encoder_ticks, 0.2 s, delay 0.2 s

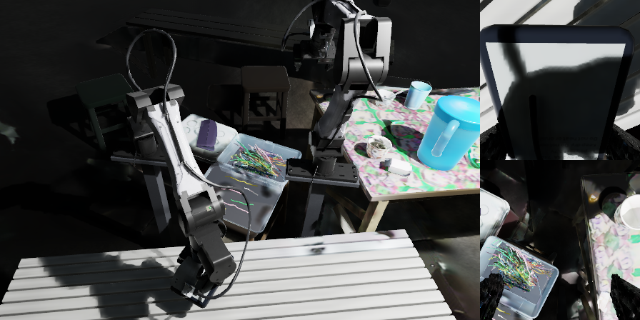R joints 11 70 66 -59 1 2, 283 -217 757, 45 7 -89, 14 -99 -1, 92. L joints -142 137 95 -49 -1 58, -335 2 500, 2 1 -100, 34 94 1, 74. Camera -716 -136 1229, 74 11 -67, 15 -99 0
2172,2841,2802,1374,2057,2073,92,437,3602,3126,1491,2039,2707,74

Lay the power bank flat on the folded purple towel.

2172,2841,2802,1374,2057,2073,92,519,3500,2971,1539,2042,2655,64
